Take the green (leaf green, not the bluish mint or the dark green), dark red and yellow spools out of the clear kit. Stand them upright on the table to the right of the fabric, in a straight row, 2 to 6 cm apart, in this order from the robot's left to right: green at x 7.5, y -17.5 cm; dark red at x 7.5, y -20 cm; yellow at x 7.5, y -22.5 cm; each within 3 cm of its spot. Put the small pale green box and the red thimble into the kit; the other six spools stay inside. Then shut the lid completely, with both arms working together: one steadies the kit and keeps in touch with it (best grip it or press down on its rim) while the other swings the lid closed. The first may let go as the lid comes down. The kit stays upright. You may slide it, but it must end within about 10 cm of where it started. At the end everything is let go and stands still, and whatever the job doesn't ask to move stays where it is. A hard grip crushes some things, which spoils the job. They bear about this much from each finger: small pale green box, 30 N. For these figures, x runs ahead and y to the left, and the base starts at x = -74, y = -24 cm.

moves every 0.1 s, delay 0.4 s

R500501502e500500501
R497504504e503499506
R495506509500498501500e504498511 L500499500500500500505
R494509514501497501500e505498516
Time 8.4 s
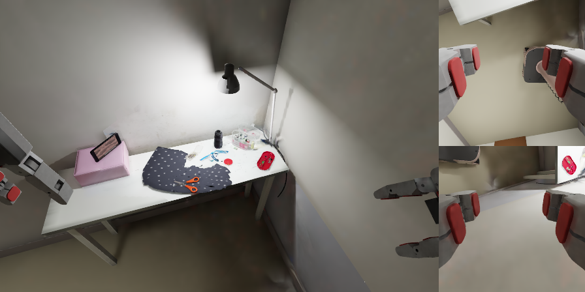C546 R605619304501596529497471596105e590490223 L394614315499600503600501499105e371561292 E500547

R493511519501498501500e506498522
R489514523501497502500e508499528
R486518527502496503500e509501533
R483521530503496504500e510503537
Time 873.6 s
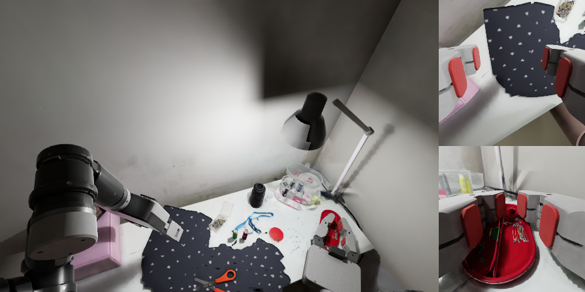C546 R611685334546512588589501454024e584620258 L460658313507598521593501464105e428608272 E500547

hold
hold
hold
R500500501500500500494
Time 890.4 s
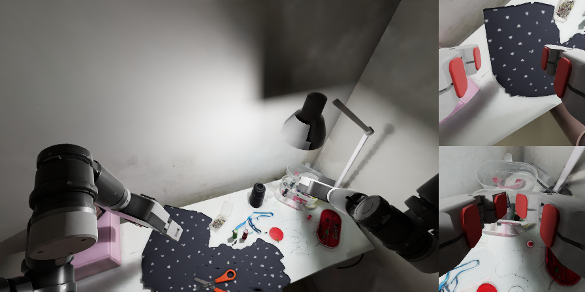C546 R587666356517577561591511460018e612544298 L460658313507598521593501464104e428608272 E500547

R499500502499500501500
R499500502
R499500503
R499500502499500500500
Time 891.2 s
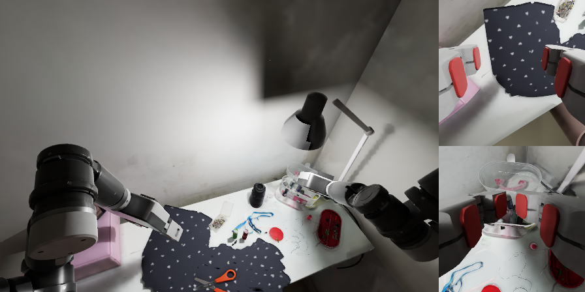C546 R586666359516579559591512459018e613543297 L460658313507598521593501464105e428608272 E500547

R499500502499499500500
R498500502
R499499502
hold
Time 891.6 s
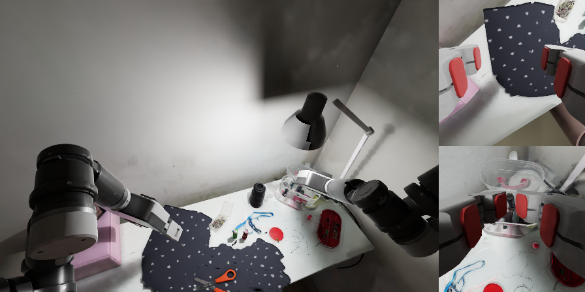C546 R585667359515580558591512459018e614542297 L460658313507598521593501464105e428608272 E500547

hold
hold
hold
hold
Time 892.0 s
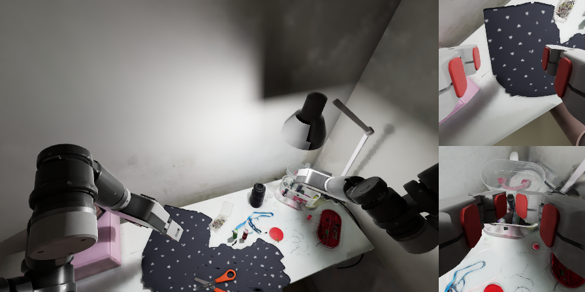C546 R585667360515581557591512460018e614542297 L460658313507598521593501464106e428608272 E500547

hold
hold
hold
hold
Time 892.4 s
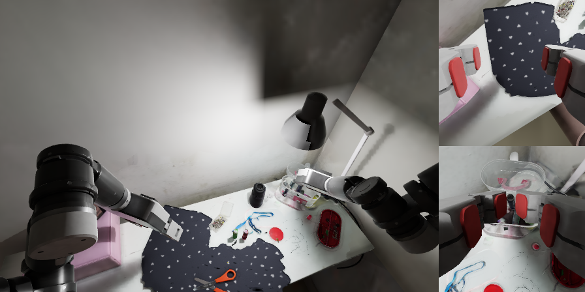C546 R585666360515581557591512460018e614542297 L460658313507598521593501464104e428608272 E500547

hold
hold
hold
hold
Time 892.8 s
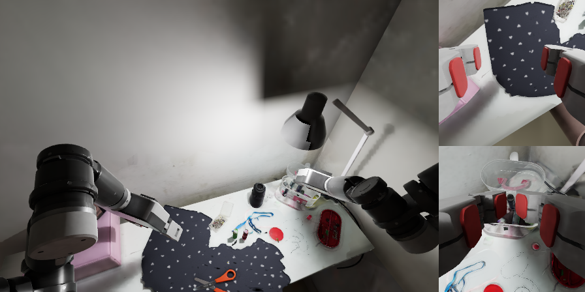C546 R585666360515581557591512460018e614542297 L460658313507598521593501464105e428608272 E500547

hold
hold
hold
hold
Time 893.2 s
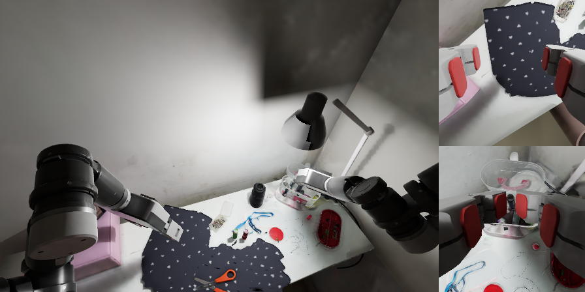C546 R585666360515581557591512460018e614542297 L460658313507598521593501464105e428608272 E500547

hold
hold
hold
hold
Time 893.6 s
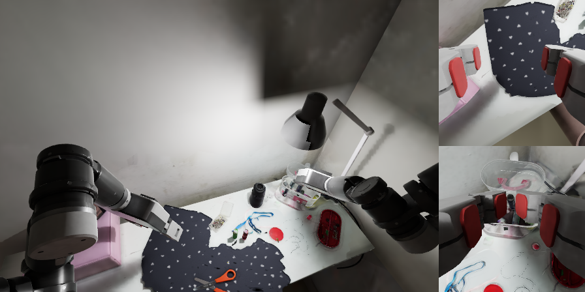C546 R585666360515581557591512460018e614542297 L460658313507598521593501464104e428608272 E500547

hold
hold
hold
hold
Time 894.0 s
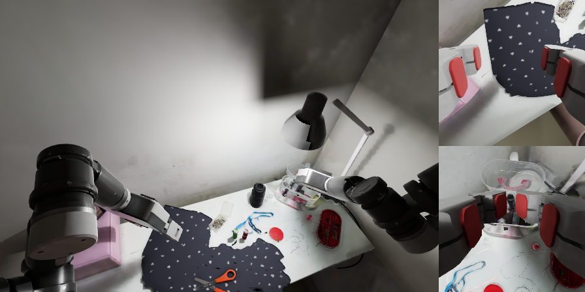C546 R585666360515581557591512460018e614542297 L459658313507598521593501464105e428608272 E500547

hold
hold
hold
hold
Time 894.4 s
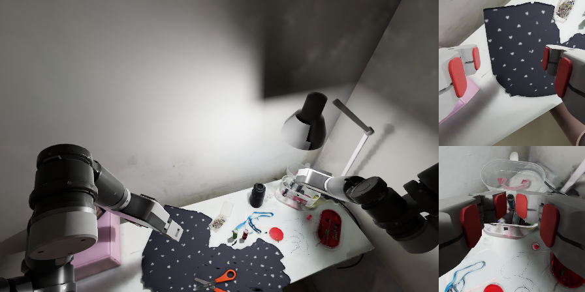C546 R585666360515581557591512460018e614542297 L459658313507598521593501464105e428608272 E500547

hold
hold
hold
hold
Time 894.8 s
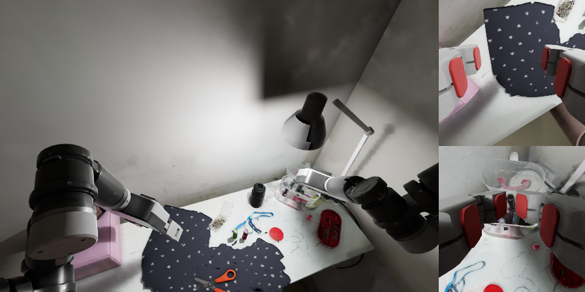C546 R585666360515581557591512460018e614542297 L459658313507598521593501464104e428608272 E500547

hold
hold
hold
hold
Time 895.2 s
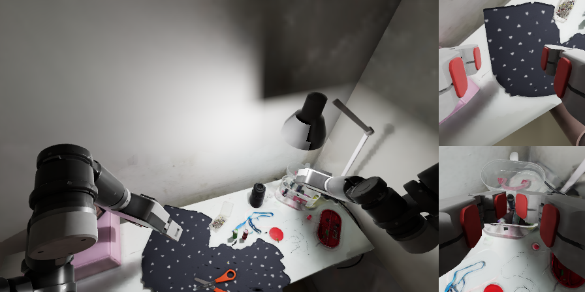C546 R585666360515581557591512460018e614542297 L459658313507598521593501464105e428608272 E500547

hold
hold
hold
hold
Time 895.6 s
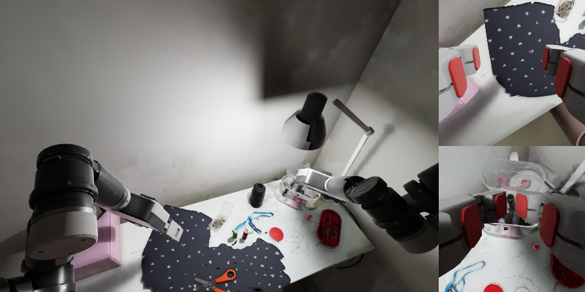C546 R585666360515581557591512460018e614542297 L459658313507598521593501464105e428608272 E500547

hold
hold
hold
hold
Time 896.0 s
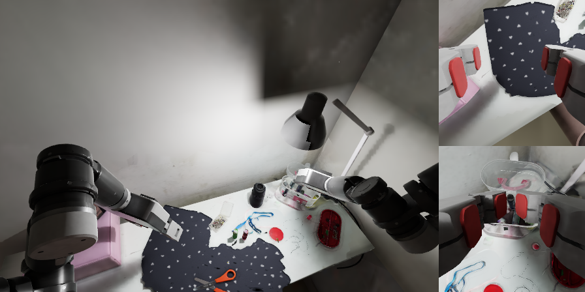C546 R585666360515581557591512460018e614542297 L459658313507598521593501464104e428608272 E500547

hold
hold
hold
hold
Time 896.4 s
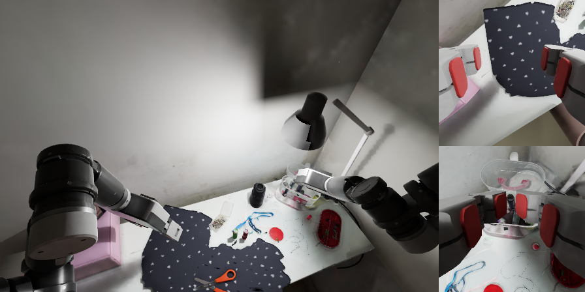C546 R585666360515581557591512460018e614542297 L459658313507598521593501464105e428608272 E500547

hold
hold
hold
hold
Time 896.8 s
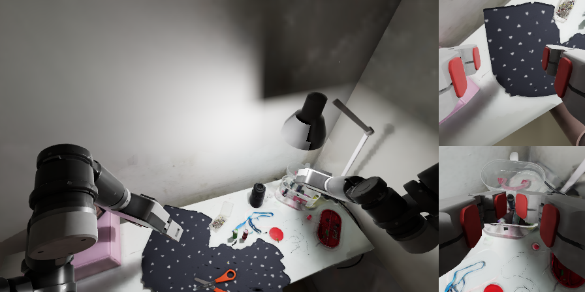C546 R585666360515581557591512460018e614542297 L459658313507598521593501464105e428608272 E500547

hold
hold
hold
hold
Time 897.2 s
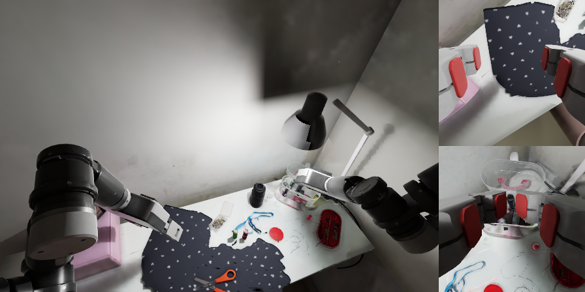C546 R585666360515581557591512460018e614542297 L459658313507598521593501464104e428608272 E500547

hold
hold
hold
hold
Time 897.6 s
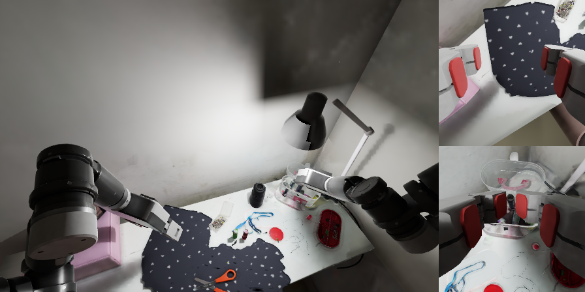C546 R585666360515581557591512460018e614542297 L459658313507598521593501464105e428608272 E500547

hold
hold
hold
hold
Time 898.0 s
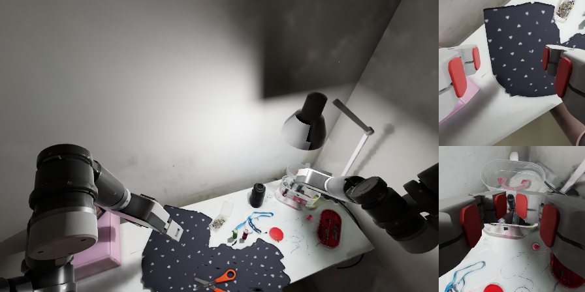C546 R585666360515581557591512460018e614542297 L459658313507598521593501464105e428608272 E500547

hold
hold
hold
hold
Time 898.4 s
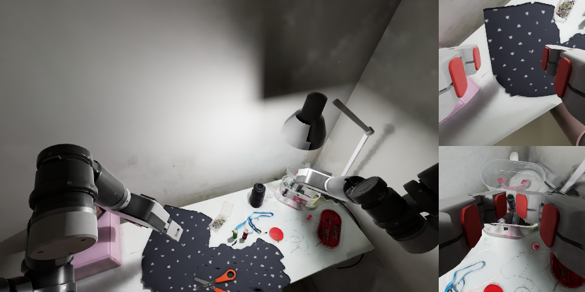C546 R585666360515581557591512460018e614542297 L459658313507598521593501464105e428608272 E500547

hold
hold
hold
hold
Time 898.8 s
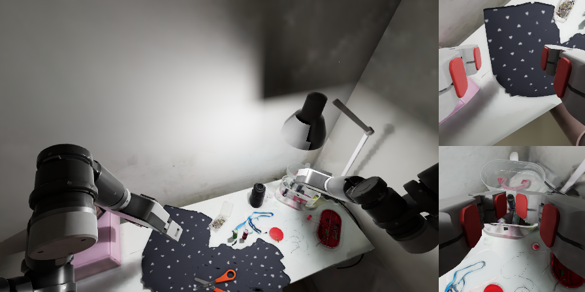C546 R585666360515581557591512460018e614542297 L459658313507598521593501464105e428608272 E500547

hold
hold
hold
hold
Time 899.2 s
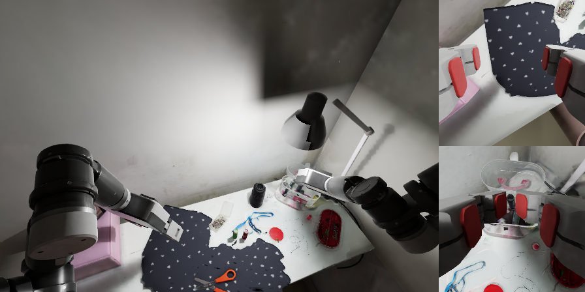C546 R585666360515581557591512460018e614542297 L459658313507598521593501464105e428608272 E500547

hold
hold
hold
hold
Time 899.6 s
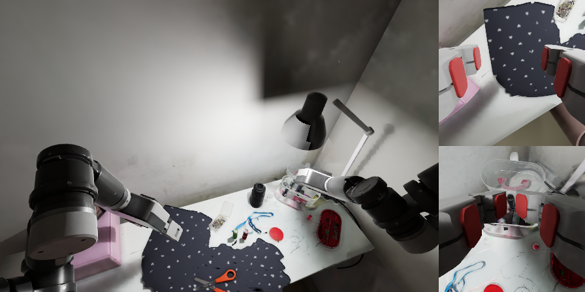C546 R585666360515581557591512460018e614542297 L459658313507598521593501464104e428608272 E500547

hold
hold
hold
hold
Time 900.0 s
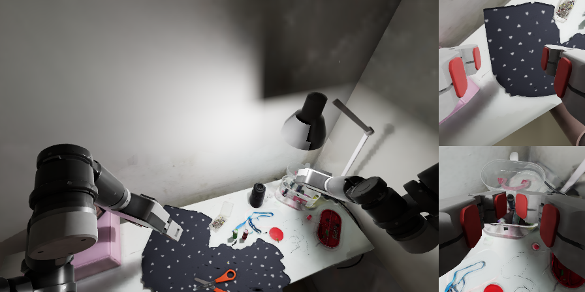C546 R585666360515581557591512460018e614542297 L459658313507598521593501464105e428608272 E500547

hold
hold
hold
hold
